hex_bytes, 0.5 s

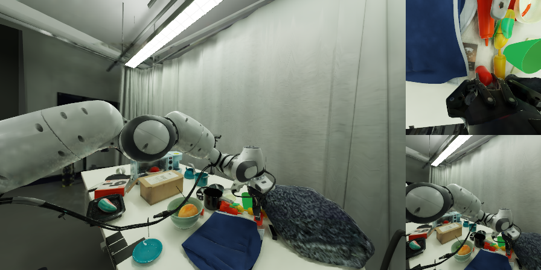R 285 403 598, 18 98 11, 45 -18 87, 40. Camera 449, 0 4 100, 100 -3 0

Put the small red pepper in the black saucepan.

7FD7F37378017F4800FFF
